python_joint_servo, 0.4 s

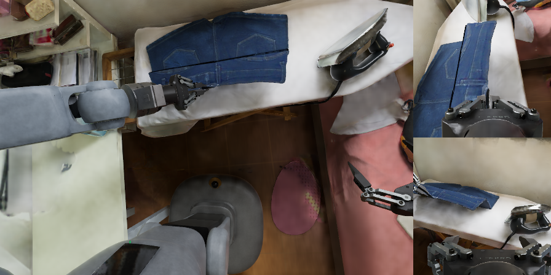R joints -128 50 109 123 51 -34 -52, 304 -437 276, 74 34 -58, 42 -91 0, 103. L joints 129 62 -80 -109 -79 19 -3, 488 -72 148, 35 -55 -76, -93 -15 -33, 10. Camera 288 -195 748, 9 19 -98, 2 -98 -19
right.servo_j([-2.235, 0.878, 1.909, 2.144, 0.884, -0.599, -0.913])
right.gripper.move(0.103)
left.servo_j([2.244, 1.078, -1.396, -1.898, -1.387, 0.333, -0.055])
left.gripper.move(0.010)

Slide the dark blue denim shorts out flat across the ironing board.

left.servo_j([2.361, 1.111, -1.356, -1.933, -1.351, 0.293, -0.185])
left.gripper.move(0.000)
